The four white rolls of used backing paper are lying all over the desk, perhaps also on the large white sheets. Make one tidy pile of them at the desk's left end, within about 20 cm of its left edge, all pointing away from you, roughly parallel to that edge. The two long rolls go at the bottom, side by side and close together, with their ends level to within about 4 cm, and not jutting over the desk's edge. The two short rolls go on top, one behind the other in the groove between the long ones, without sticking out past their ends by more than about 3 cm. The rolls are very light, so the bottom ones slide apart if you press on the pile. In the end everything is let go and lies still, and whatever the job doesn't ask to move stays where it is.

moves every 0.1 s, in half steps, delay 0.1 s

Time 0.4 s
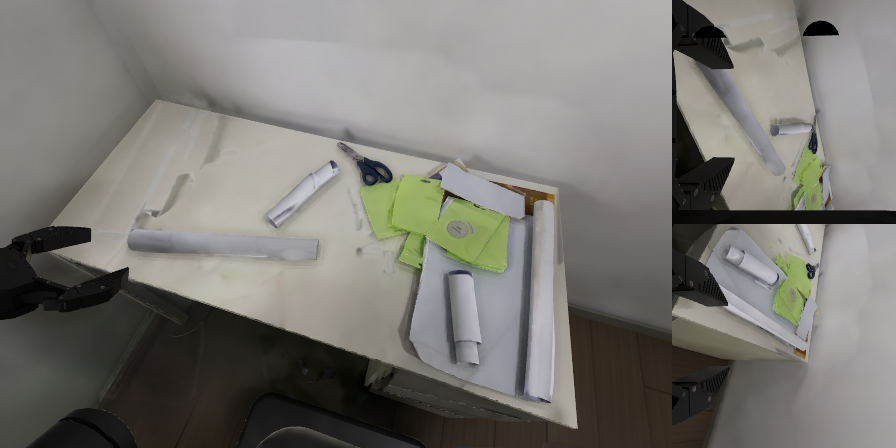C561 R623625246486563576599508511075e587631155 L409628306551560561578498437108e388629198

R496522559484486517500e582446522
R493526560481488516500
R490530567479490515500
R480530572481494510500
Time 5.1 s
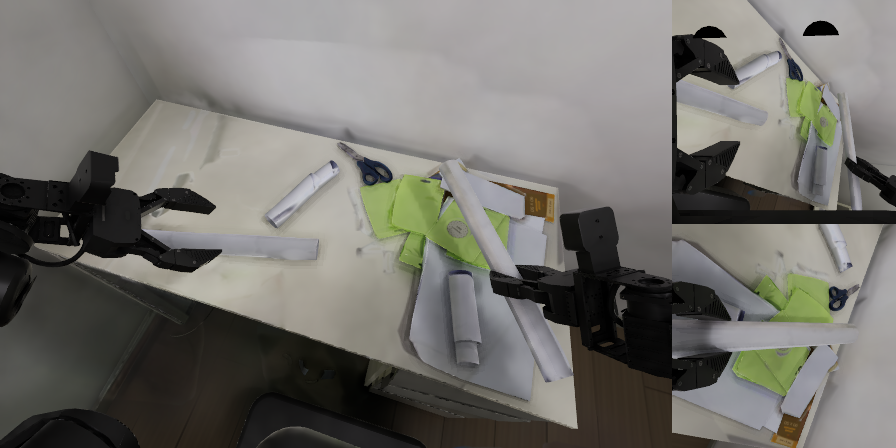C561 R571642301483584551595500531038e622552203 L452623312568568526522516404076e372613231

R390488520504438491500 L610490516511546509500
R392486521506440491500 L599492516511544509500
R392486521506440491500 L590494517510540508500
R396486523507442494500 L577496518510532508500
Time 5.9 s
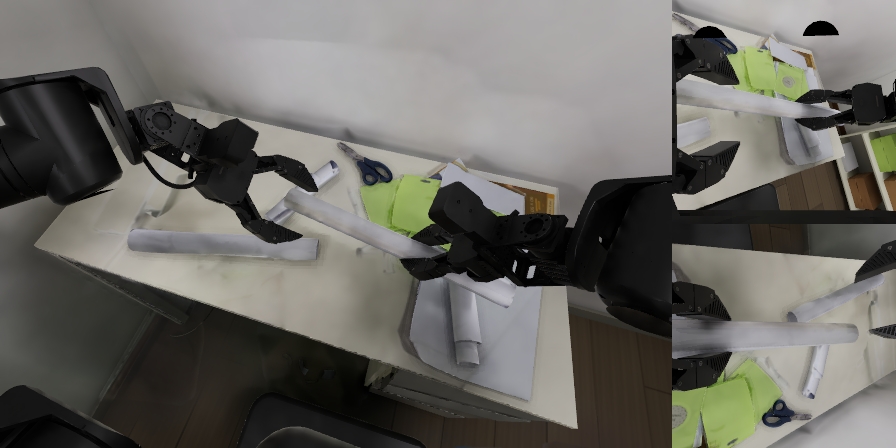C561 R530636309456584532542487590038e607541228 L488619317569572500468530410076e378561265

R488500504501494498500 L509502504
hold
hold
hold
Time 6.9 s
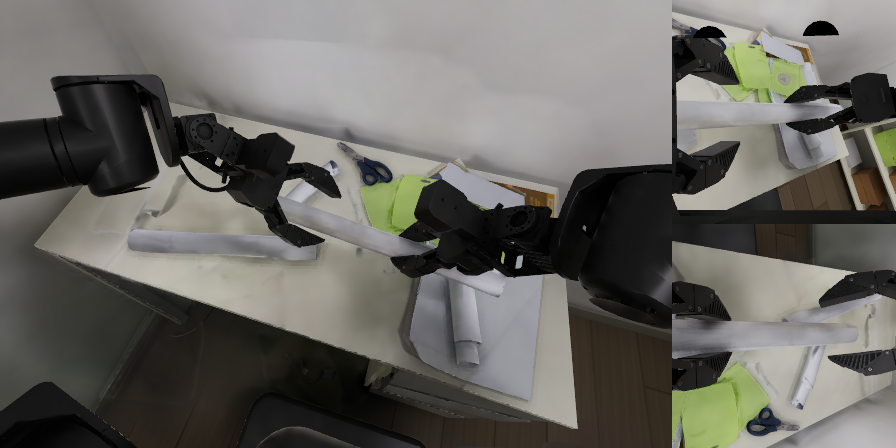C561 R527636309455584530536486592038e605540231 L498627318568573499465532412076e387556274

L538548496
L529534497
L522526498
L513512499499500497460
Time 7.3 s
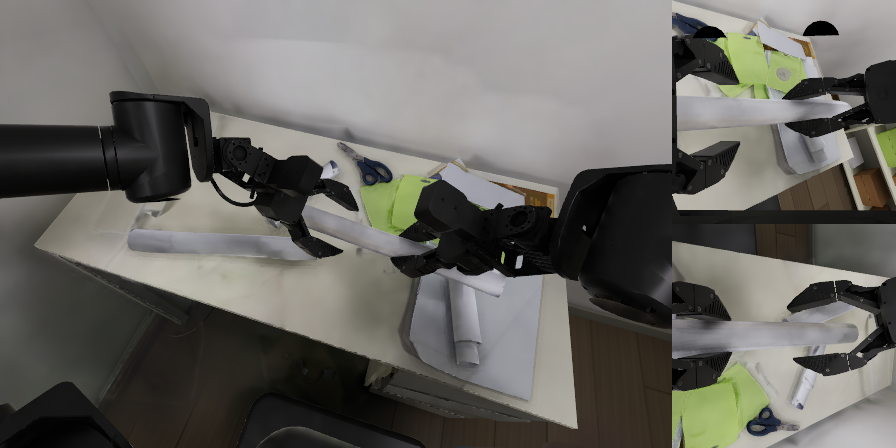C561 R527636309455584530536486592038e605540231 L505635318568573499465531412076e393556280

L504504500499500497460
L499500502500500500463
L499498502500500500482
L499498502500500500493
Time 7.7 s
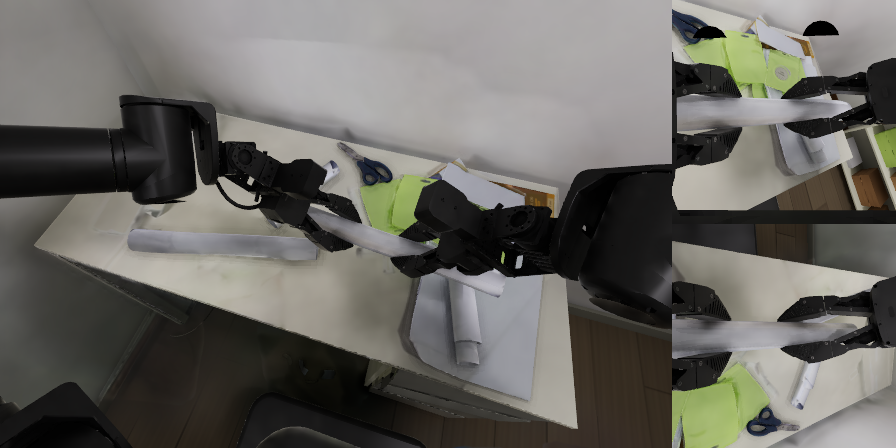C561 R527636309455584530536486592038e605540231 L506636317569573498465531412039e394556281

L500498500500500500493
R500498500500500500540
R500498500500500500540 L500500500500500500506
R506490496500500500536
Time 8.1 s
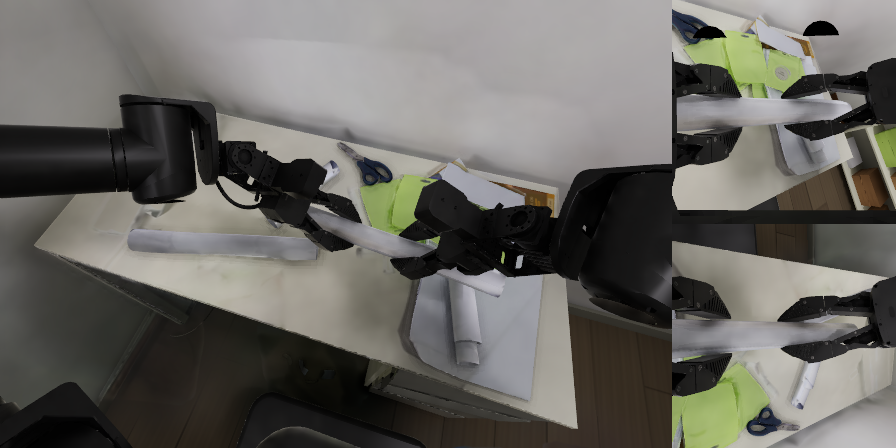C561 R527636309455584530536486592054e605540231 L506636318569573498465531412038e394556281

R509480493499500502518
R517466490501500503507 L475500507
R522460487 L451500515
R530454480500504500500 L422500529500496500500
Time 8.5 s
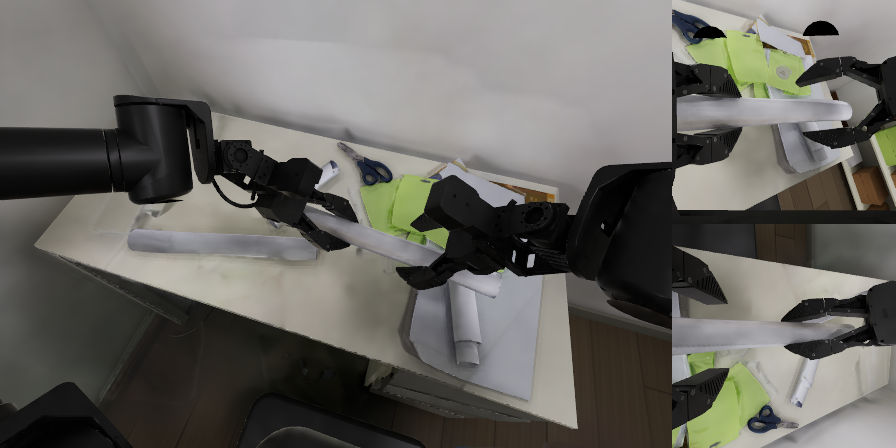C561 R529632308455584530536487592081e607539227 L503636318568573498464531412038e392558279

R536448474498508499500 L405502533500494500500
R545458462495522502500 L385504540498482499500
R551470454494534504500 L374506544496474499500
R548492450491538505500 L372508545496464499500
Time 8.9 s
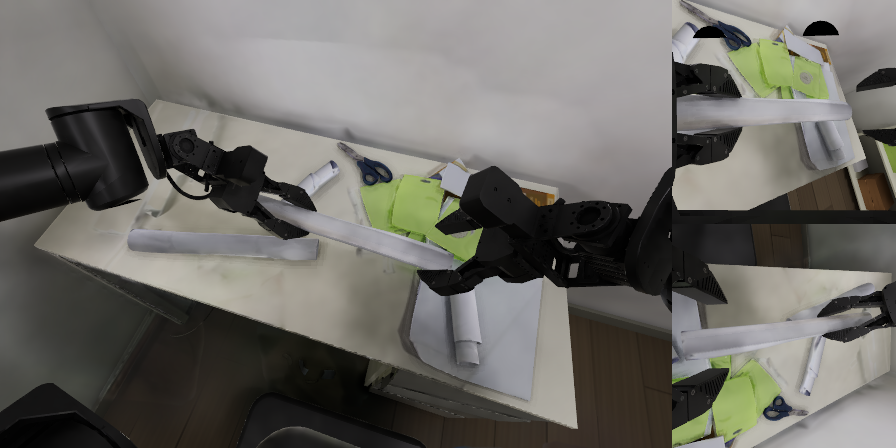C561 R537624302458585532546490588081e611537217 L482637325568573502471530409038e379569268

R540504454491538505500 L371508547496456500500
R537518457491538505500 L379506544496452499500
R534524460493538508500e528538462 L382502545497448497500
R530530458492538510500e530546463 L378504546497446497500
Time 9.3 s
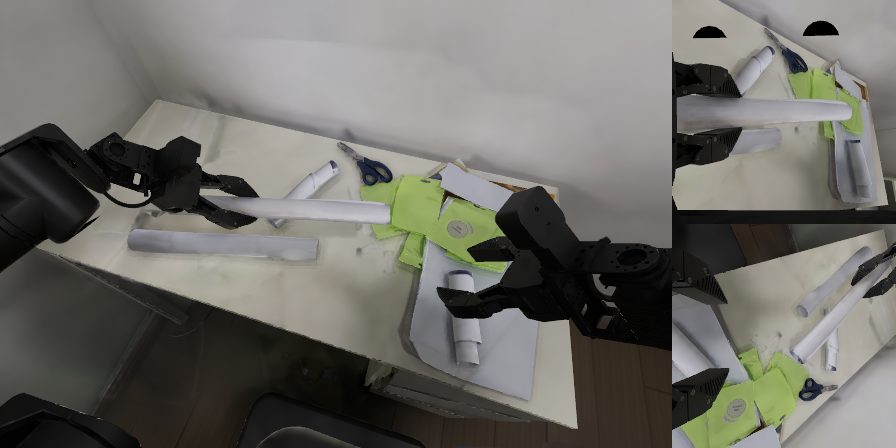C561 R546625293465585538569496572081e616541206 L454640334563575521501526403039e370594250

R527532459492538510500 L372510543497448497500
R527534459492538510500 L371514543495448496500
R527534461492540510500 L367516546494446498500
R525534458493540512500 L367514547494446498500
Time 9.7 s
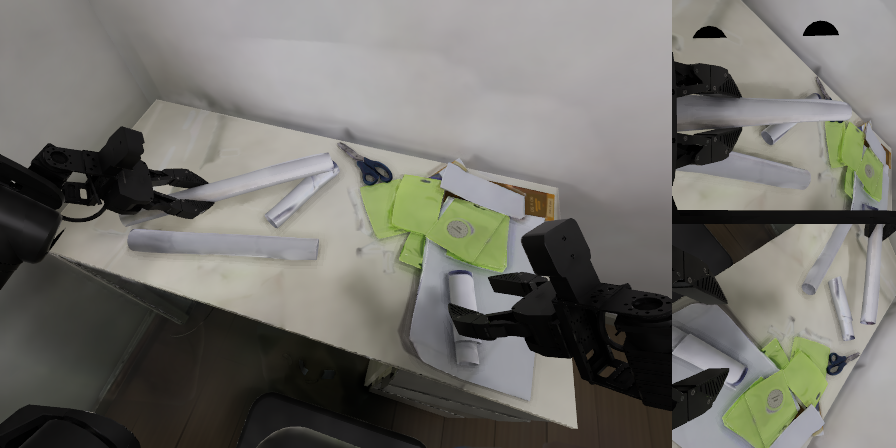C561 R553632286472586543587504549081e622550198 L429643344553575541538522410039e370607239

R524534458495538513500 L367514546494446498500
R523534460495538513500 L365516545496446499500
R521534459495538513500 L367514546497446497500
R520532461497538514500 L365516545496446494500
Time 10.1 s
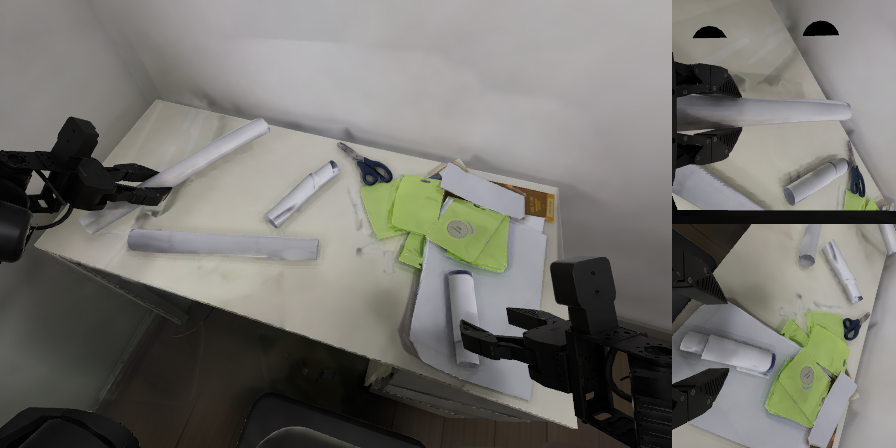C561 R559639278479586547597511522081e626567188 L401646353535576555569519431039e371610237

R518530462498538514500 L367516546496448494500
R513526468498532514500 L378526541497452497500
R508526469499528513500 L387532539497458497500
R505514483501516507500 L413546529498470495500
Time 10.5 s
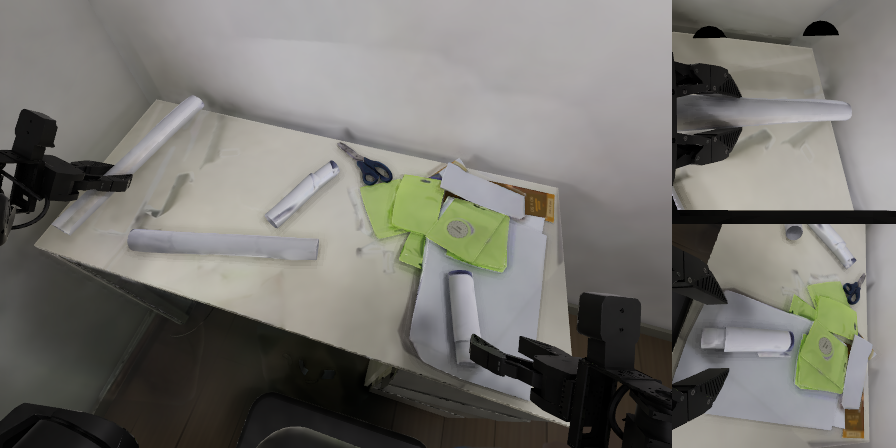C561 R564645271485585550598518497081e623591175 L375650362515576563590516459039e373611241

R497504492500504504500 L428554523499480497500
L455558514499490497500
L471554508
L486532503
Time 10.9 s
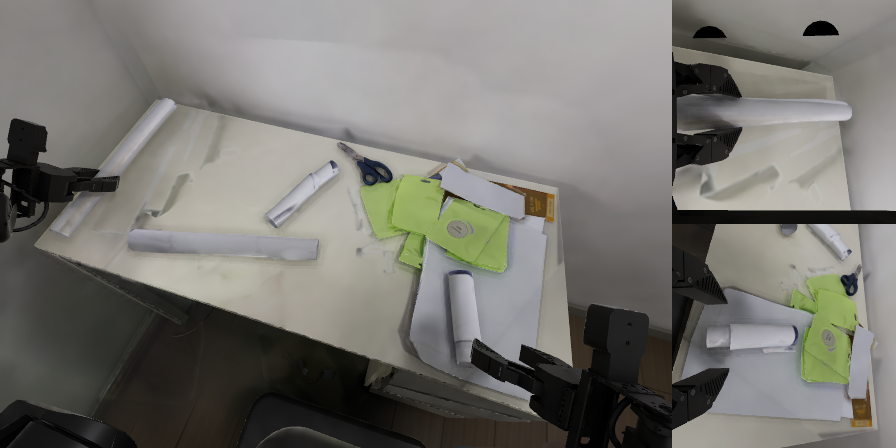C561 R565646270486585551598521493081e621598171 L362660366509576564595513470039e374613244

L494514500
hold
hold
hold
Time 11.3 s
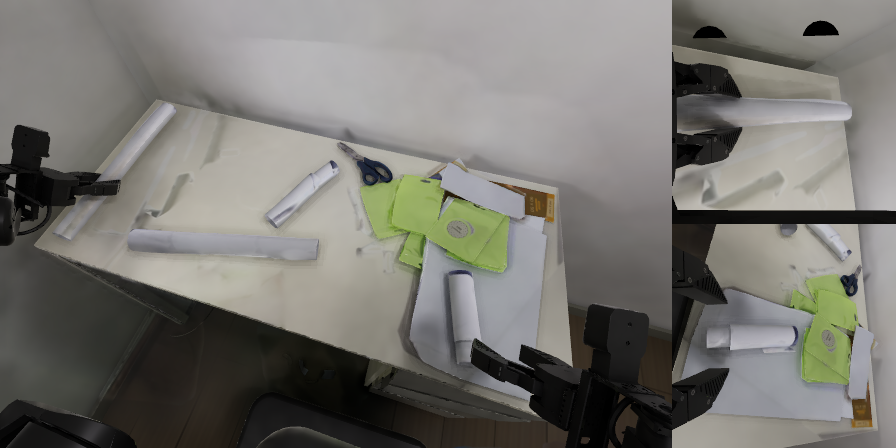C561 R565646270485585551598521493081e621598171 L361663366509576564595513471039e375614245

hold
L500516500
L500532500
L499542497
L499538497
L500522500499498502515
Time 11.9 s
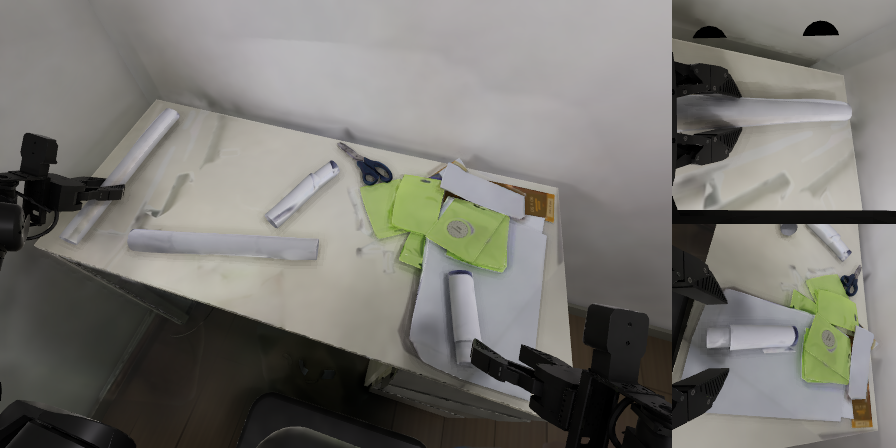C561 R564646270485585551598521493081e621598171 L361669366509576564595513471039e376615245

L500508500499500502515
L502498501500500500512
L502498501500500500505
hold
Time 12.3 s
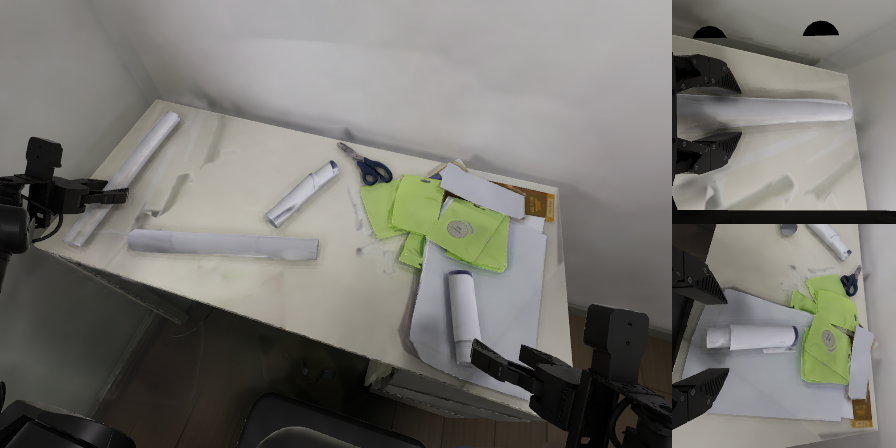C561 R564646270485585551598521493081e621598171 L361671366508577564595514471052e376616244

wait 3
L498486488
L497472480
L497454464502502501500
L499442454500504500500
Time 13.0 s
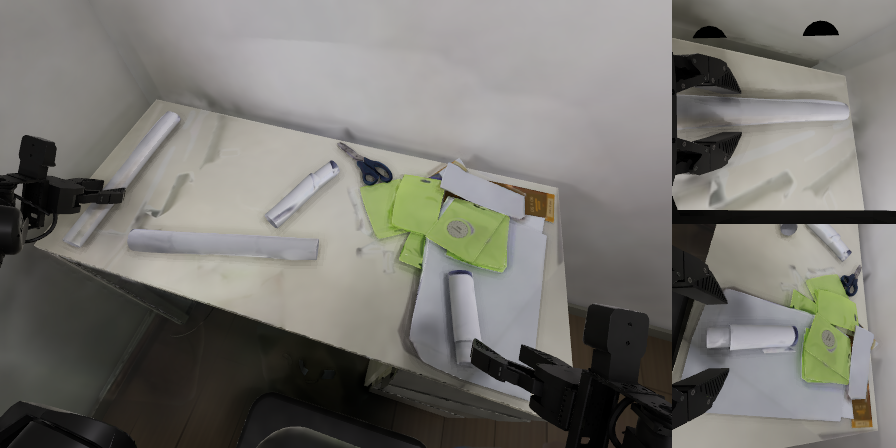C561 R565646270485585551598521493081e621598171 L361666364509577564595514471052e375615242

L518436438500520500527
L540432428502536501527
L554454429501548503521
L562470437500552504508
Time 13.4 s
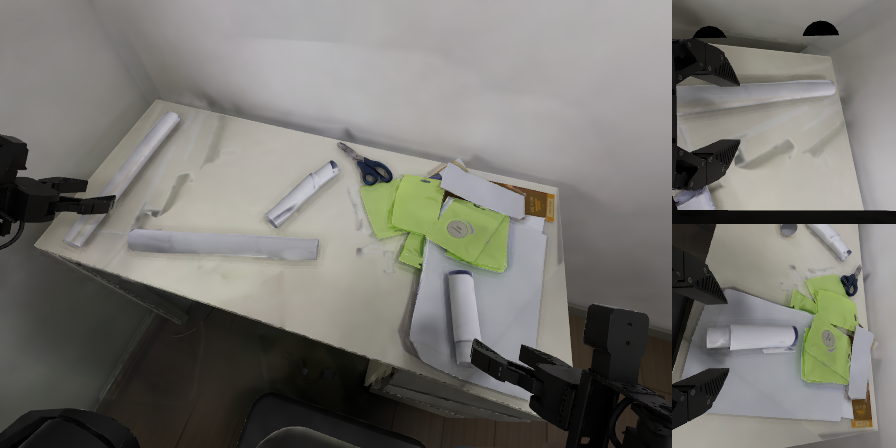C561 R565646270485585551598521493081e621598171 L367654351521576561588513454075e372613232

L567488445501554503500
L570496450501554503500
L566502453499554502500
L567502456499554502500
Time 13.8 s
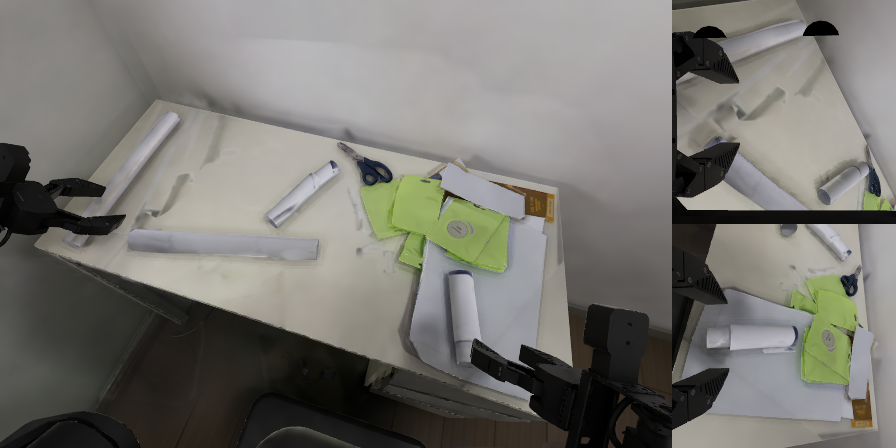C561 R565646270485585551598521493081e621598171 L382650340542576550562515423079e370610227

L569504457500554500500
L570504455500554500500
L567504458500554500500
L568500460502554501500
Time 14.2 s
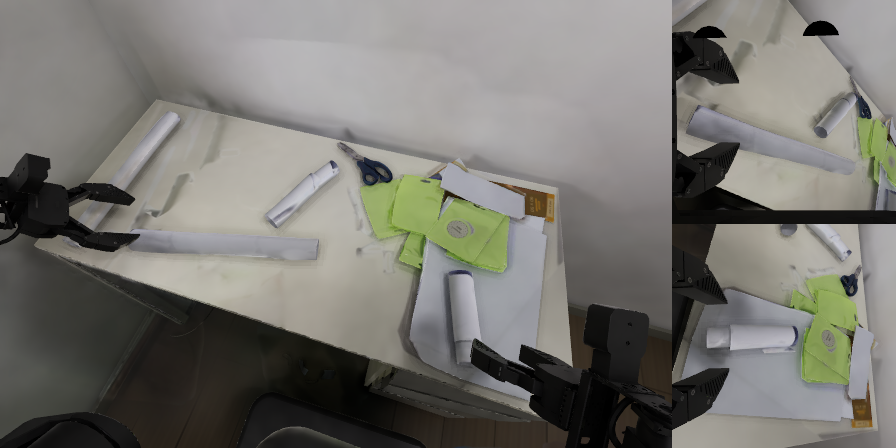C561 R565646270485585551598521493081e621598171 L397650331558576530527516405079e369607230

L559502466500546500500
L551502469500540500500
L526504483500522500500
L507502494
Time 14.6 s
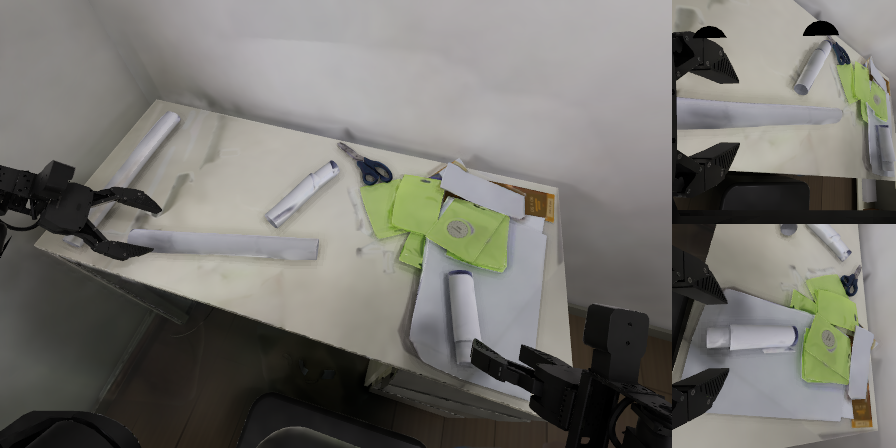C561 R565646270485585551598521493081e621598171 L409650325565576511497517402079e369605236

hold
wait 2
R497524512 L516522502
R495546524 L533542503
R491568529 L549558501
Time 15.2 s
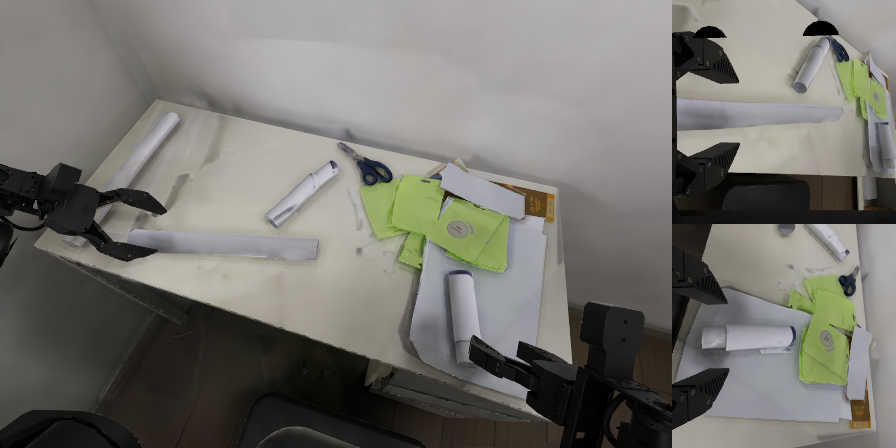C561 R564648272485584552598521493081e622597173 L411652325565575511497518402079e369605236

R488576534 L555564503
R491572527 L551560501
R492564531e480586529 L545552501
R490548530e473596519 L534538501
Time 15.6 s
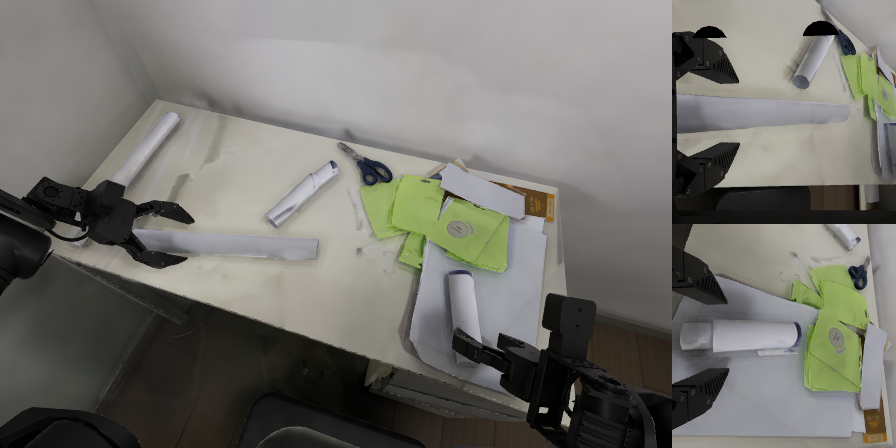C561 R563661278486585551598520493081e624593181 L421664326565575511497517402079e369605239

R486532524 L526530500
R496514511500502500460 L513514499500502500460
R497504503500500500460 L504502500500502500460
R498500499500500500464 L499498502500500500464
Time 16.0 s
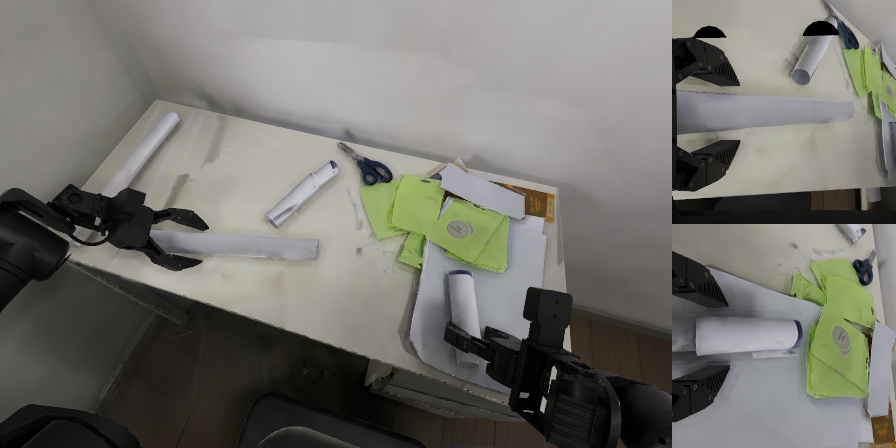C561 R562667282486585551598521493065e620605183 L425669326565575510495517402063e370605241

R498500499500500500482 L500500500499500502483
R500500500500500500492 L500502500499500502492
R500500500500500500492 L500502500500500500492
R500500500500500500492 L498502499500500500492
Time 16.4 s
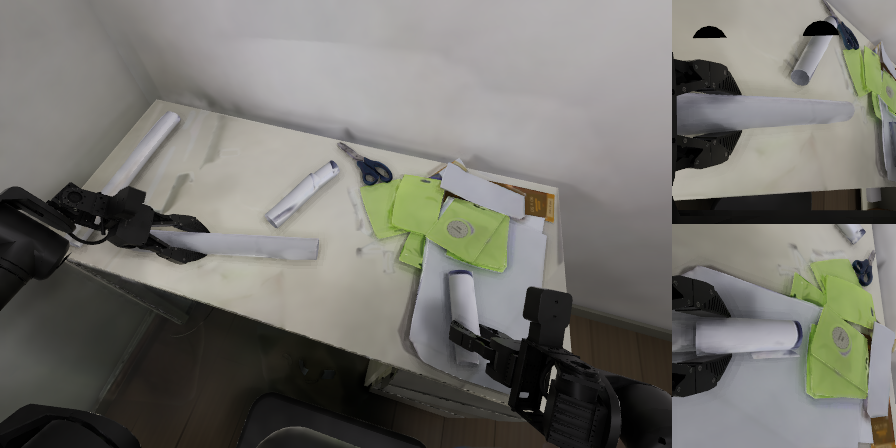C561 R561667282486585551598521493046e620605183 L425668327565575510495517402044e370605241

R500500500
R500480500500500500506 L498478499500500500506
R500462500 L500454500
R498436506501498498500 L497422507503496499500
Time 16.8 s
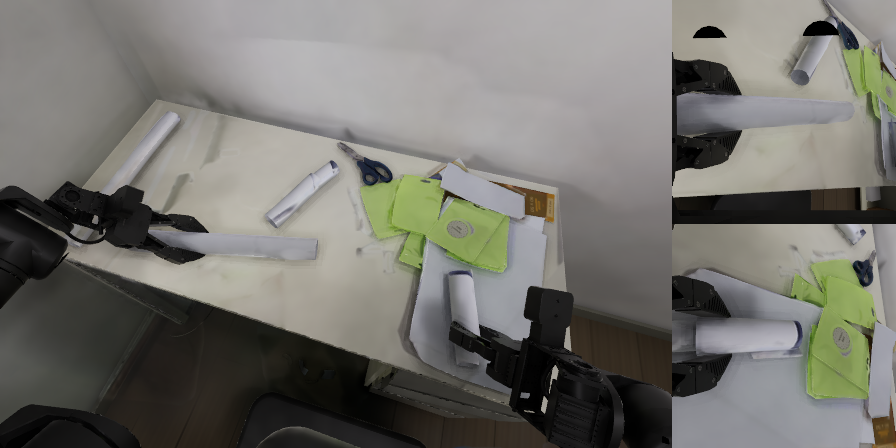C561 R561665281485585551597521493046e621605184 L425666326565576510495516401044e370605240

R494420509501494498500 L491406511503490499500
R468412526504480495500 L466416531506470500500
R449414542504468489500 L446432547511452500500
R422434555506456490500 L434462551510444502500
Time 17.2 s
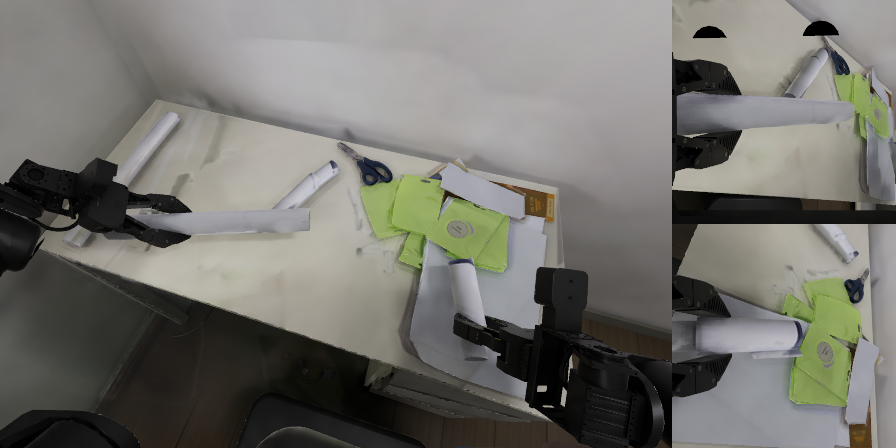C561 R557651283484586548598518501046e621604193 L420651331562576521511519402044e369606235

R412450564506450490500 L435480549512444503500
R409468560504450489500 L435492549509446504500
R409474560507450488500e456478631 L437494548509446504500
R410480557507450488500e453464617 L437494550509446506500
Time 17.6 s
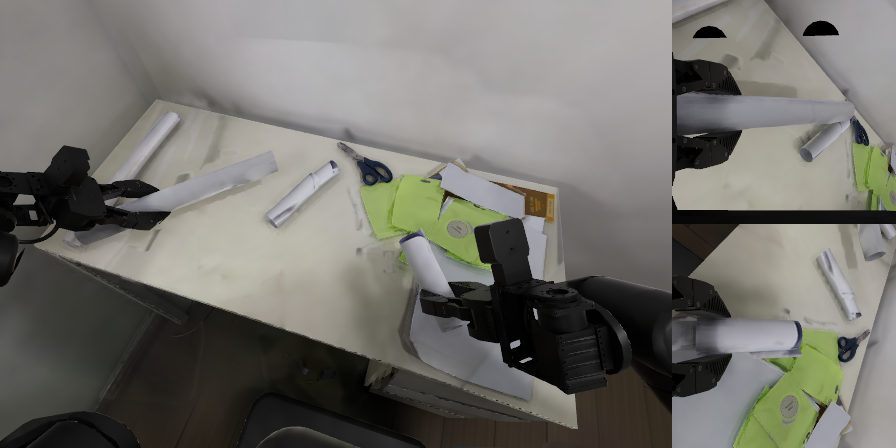C561 R540643293474587543593510535046e612609220 L405648342545575549549525416044e370611228

R414480554510450487500 L437494548509446506500
R411482555509450489500 L439494551509446506500
R409482554508450490500 L441498550506446507500
R412482553510452491500e427464580 L440508553504448506500
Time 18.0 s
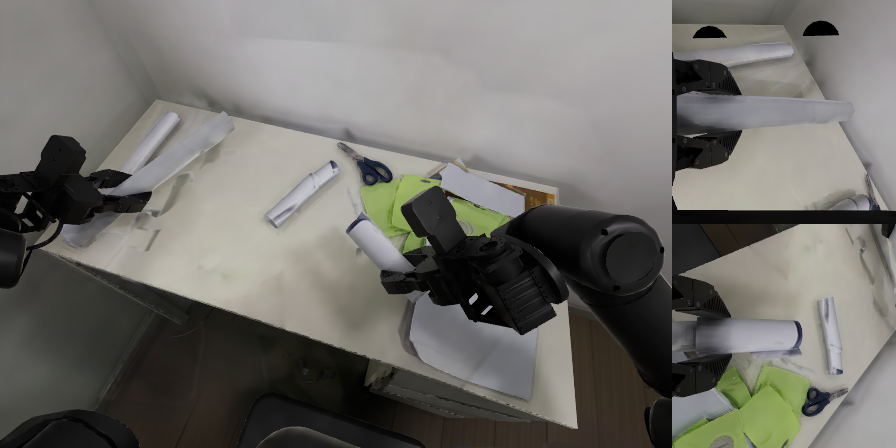C561 R523640304468587537575499567046e601604241 L390648352517573566577533445044e373615229

R411478550511454494500e449440563 L439516555504450506500
R424478549512456492500 L447538545503464503500
R426480544512456492500e473432539 L463552539502478501500
R431482537512460492500e484424530 L471558525500490500500
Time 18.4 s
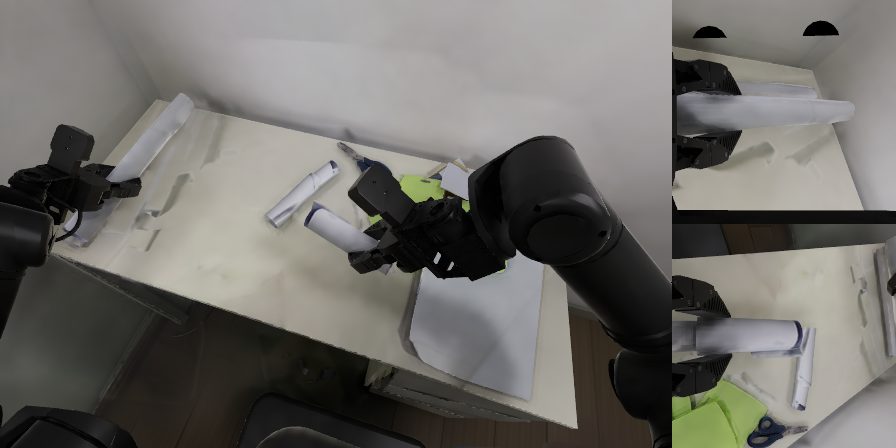C561 R508638313461586532553493584046e591596253 L378653362493571570588537471044e376619238

R439484534512462492500e488420523 L482550517
R472494517507480494500 L491528507
R498502506 L497512501
hold
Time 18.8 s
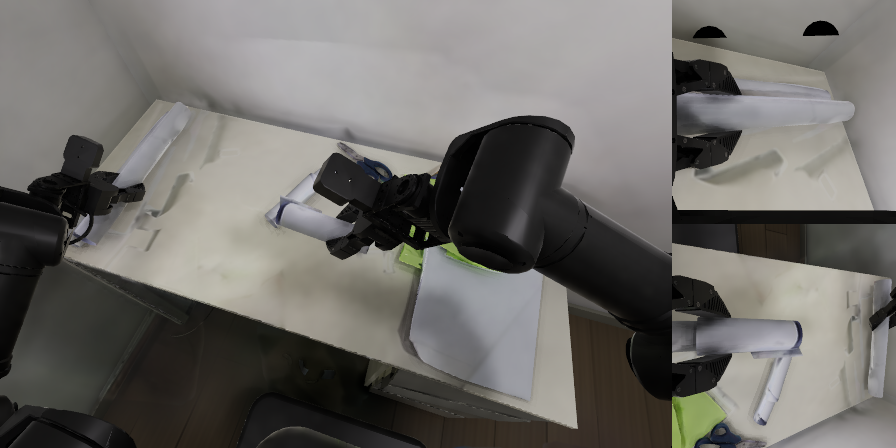C561 R498635318457586529536486592046e589585257 L374661364491572569589537473044e378622239

hold
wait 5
L493514501
L487528501
L488540497
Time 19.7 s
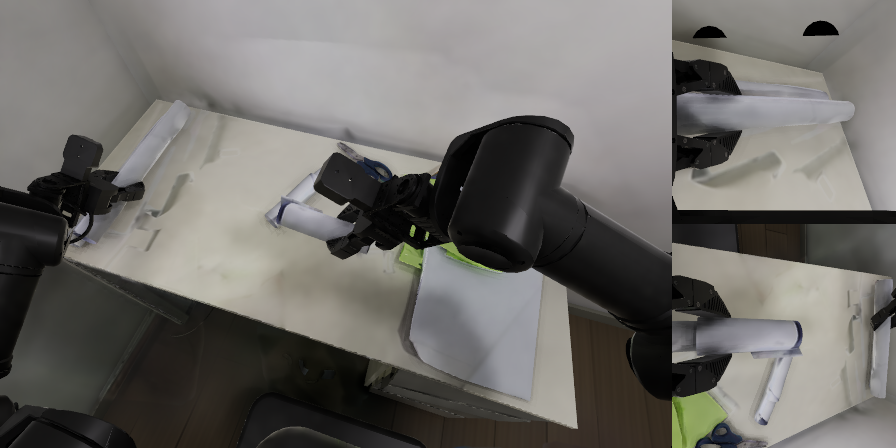C561 R498636318457586529536487592046e589585257 L374662365491571570589538474044e378622239

L494540498
L499526497497500501515
L499510497498500499515
L500500500500500500512
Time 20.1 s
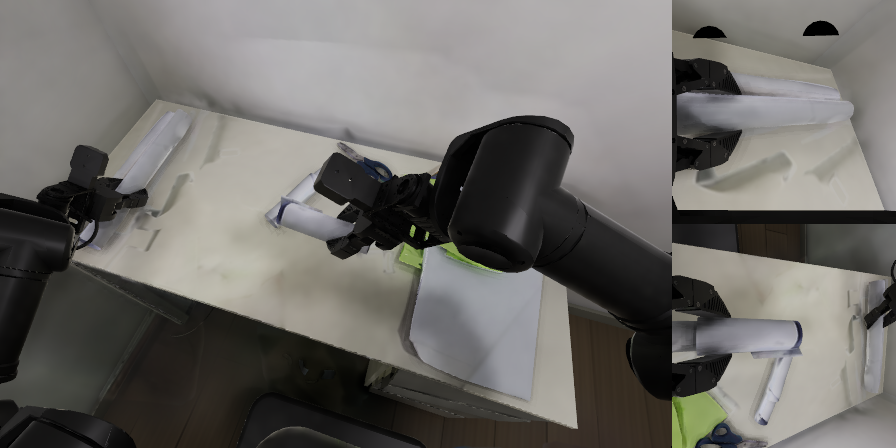C561 R498636318457586529536487592046e589585257 L372668365491571569589537473050e379624238

L500500500500500500505
hold
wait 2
L503486488
L503472475
